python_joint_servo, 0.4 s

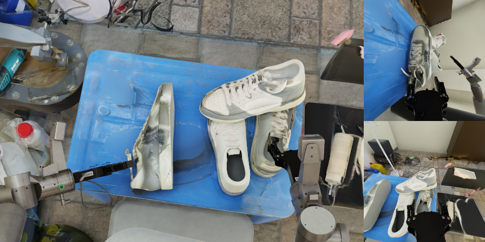R joints -36 10 3 -120 2 27 7, 362 -235 215, 81 12 -58, 14 -99 0, 70. L joints 22 23 0 -79 -45 43 -50, 275 163 106, 41 -83 -37, -5 -43 90, 61. Camera 109 -7 1269, 25 3 -97, 12 -99 0
right.servo_j([-0.636, 0.170, 0.049, -2.094, 0.041, 0.474, 0.115])
right.gripper.move(0.070)
left.servo_j([0.392, 0.406, -0.008, -1.382, -0.784, 0.742, -0.875])
left.gripper.move(0.061)

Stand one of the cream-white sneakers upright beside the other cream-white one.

left.servo_j([0.295, 0.326, 0.059, -1.299, -0.748, 0.716, -0.826])
left.gripper.move(0.060)
